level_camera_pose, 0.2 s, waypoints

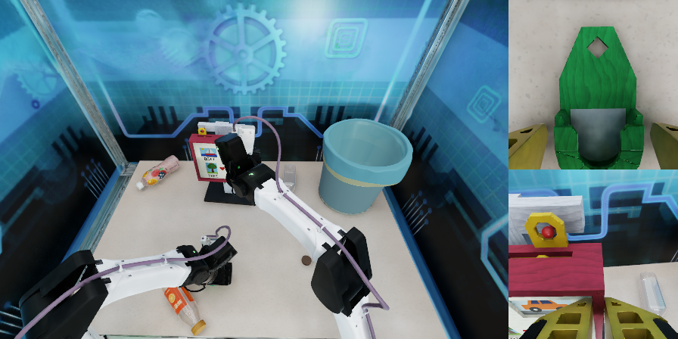R -31 501 561, 7 37 93, 100 1 -8, 7. L -143 788 298, 0 94 33, 100 1 -2, 74. Camera 807, -1 72 69, 100 1 0
R492625390507537593600501492007 L464697325500594533600501498074

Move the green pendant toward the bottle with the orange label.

R493626392507536593600501492000 L465696325500595532600501498074
